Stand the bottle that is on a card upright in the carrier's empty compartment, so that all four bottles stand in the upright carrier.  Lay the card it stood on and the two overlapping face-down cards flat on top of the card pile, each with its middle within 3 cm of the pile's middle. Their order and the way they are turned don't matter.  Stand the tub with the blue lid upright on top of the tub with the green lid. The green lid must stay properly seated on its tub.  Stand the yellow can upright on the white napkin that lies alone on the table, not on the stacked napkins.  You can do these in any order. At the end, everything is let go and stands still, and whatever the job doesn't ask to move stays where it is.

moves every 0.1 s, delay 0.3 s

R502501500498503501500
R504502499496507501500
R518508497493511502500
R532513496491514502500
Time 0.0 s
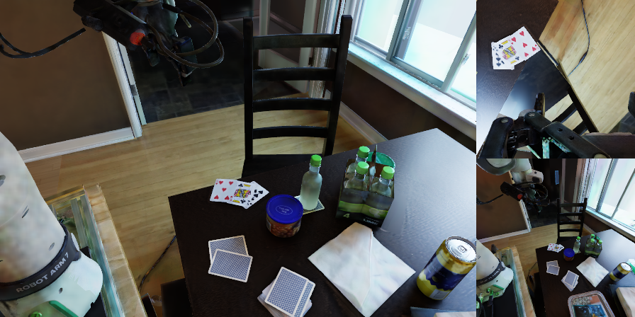C540 R466569395500596529426481564087e389482288

R535513496491513501500
R542515498491512501500
R547516500492511501500
R551517500492510501500
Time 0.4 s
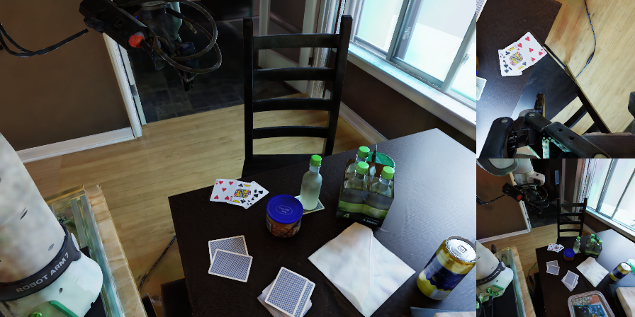C540 R469572394501597525432482571087e389481292

R541512501494508501500
R543512501495506501500
R546511500495506500500
R552511499495506500500
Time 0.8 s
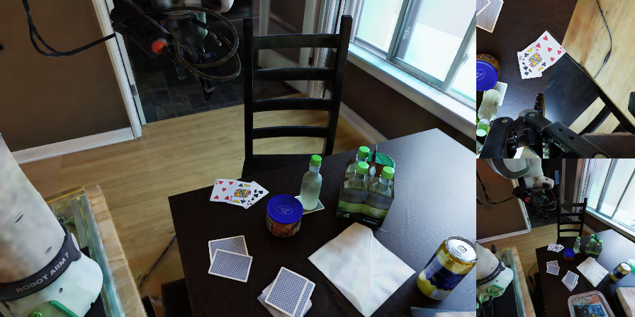C540 R480577392502598518440486579087e395476301

R542509499496505500500
R544510500496505500500
R547510499497504500500
R553511498496505500500
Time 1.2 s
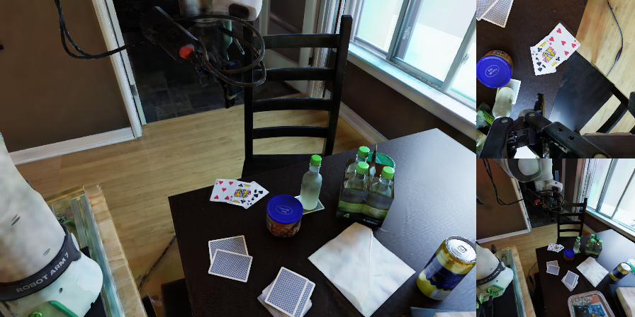C540 R490580391502599515444489582087e403473309

R544509498497504500500
R545512498497504500500
R547514499497504500500
R551516497496504500500
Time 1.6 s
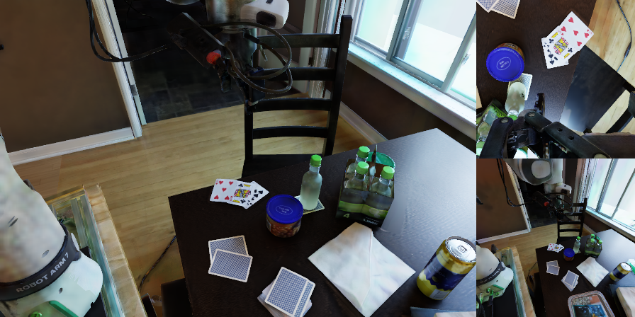C540 R501583390501599512448490585087e412471316

R543512498496503500500
R544515498496503500500
R546517499496504500500
R551520498495506500500
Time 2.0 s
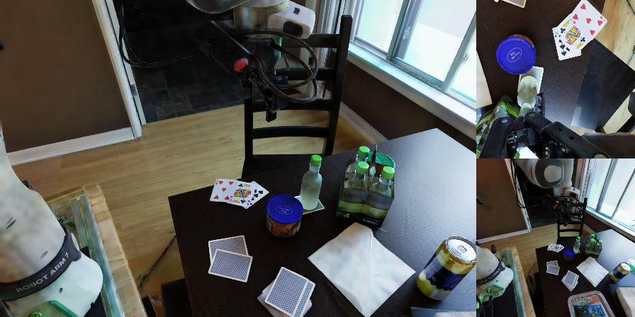C540 R512588388501599510452491587087e421471321

R542516498496505500500
R543519498496506500500
R544521498495506500500
R548524497495507499500
